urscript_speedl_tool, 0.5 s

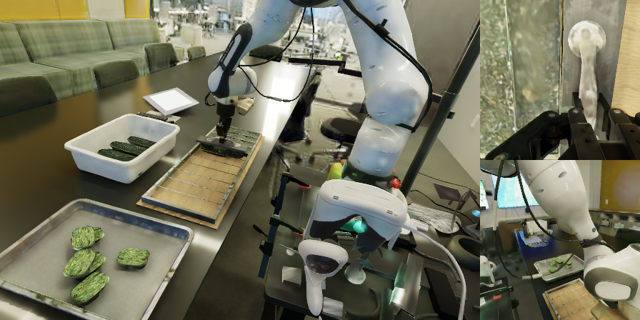R -12 507 1037, 1 100 0, -27 0 -96, 19. Camera 586, 6 50 86, 99 -12 0

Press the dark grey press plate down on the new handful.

speedl(in_tool([0.002, 0.000, 0.033, 0.00, 0.00, 0.00]), a=5)
rq_move(254)
